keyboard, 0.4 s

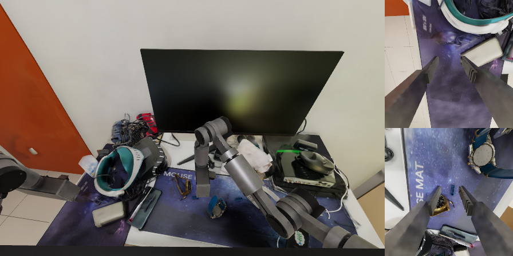R 34 643 333, 2 100 1, 3 1 -100, 32. L -438 603 269, 2 99 17, 99 1 -15, 40. Base. Camera 716, 0 68 74, 100 0 0

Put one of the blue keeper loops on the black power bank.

R> a14 f6 s8 k1 e6 j1
